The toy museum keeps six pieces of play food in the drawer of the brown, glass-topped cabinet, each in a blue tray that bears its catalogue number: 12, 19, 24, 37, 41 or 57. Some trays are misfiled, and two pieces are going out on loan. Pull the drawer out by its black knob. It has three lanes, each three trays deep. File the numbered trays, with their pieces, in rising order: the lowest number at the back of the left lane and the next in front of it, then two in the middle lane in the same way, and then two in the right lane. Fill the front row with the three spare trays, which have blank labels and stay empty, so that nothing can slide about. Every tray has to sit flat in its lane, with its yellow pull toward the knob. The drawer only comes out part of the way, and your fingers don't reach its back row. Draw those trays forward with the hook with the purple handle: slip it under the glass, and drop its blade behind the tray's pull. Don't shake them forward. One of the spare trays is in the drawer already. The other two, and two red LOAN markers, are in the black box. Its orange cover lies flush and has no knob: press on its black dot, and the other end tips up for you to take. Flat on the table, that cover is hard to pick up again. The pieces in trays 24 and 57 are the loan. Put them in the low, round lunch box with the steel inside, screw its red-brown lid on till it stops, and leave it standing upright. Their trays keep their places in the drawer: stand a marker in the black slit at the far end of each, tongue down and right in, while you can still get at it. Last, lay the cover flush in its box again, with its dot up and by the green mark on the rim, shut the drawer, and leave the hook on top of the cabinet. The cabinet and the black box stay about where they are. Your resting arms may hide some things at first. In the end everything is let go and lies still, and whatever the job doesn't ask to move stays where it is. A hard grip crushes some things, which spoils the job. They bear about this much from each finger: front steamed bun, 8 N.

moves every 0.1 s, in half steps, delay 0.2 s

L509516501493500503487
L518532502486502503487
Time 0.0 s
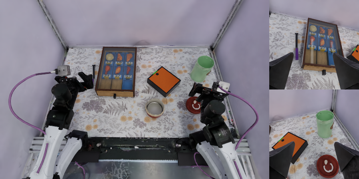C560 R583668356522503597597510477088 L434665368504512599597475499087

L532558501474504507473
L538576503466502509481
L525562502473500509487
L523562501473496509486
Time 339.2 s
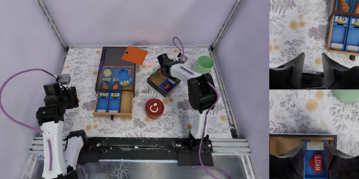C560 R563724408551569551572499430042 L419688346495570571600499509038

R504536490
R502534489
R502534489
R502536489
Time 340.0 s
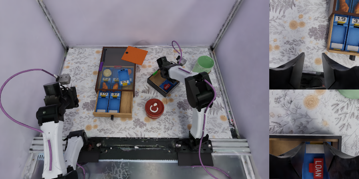C560 R563730408552569551572498430042 L419688346495570571600499509038

R503516488
R504516486
R505514489
R502508494
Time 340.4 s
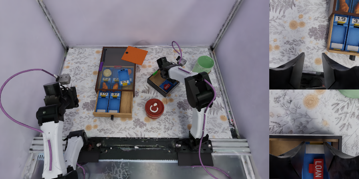C560 R563731407552569551572498430042 L419688346495570571600499509038

hold
hold
hold
hold
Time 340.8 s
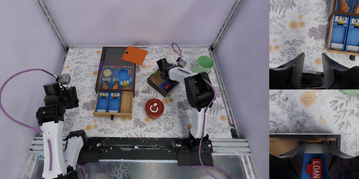C560 R563732406552569550571498430042 L419688346495570571600499509038

hold
R501500498500500500460
R501500498500500500460
R501500498500500500472
R501500498500500500472
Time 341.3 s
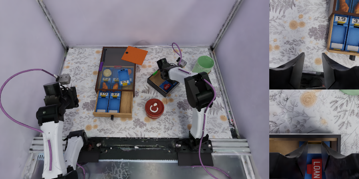C560 R563732406552569550571498429029 L419688346495570571600499509038

R500500500500500500472
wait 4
R500480500
R500462500
R501426498500498500490
R501388498
R507370493503482502490
R512364489508468503490
R523392472503454502490
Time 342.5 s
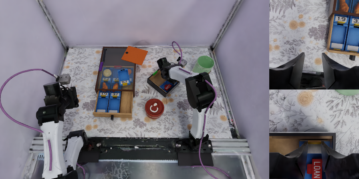C560 R564728405552570548571495430030 L419688346495570571600499509038

R526430462498446499490
R521460466498438499490
R514470474500434500490
R510468480503432502490
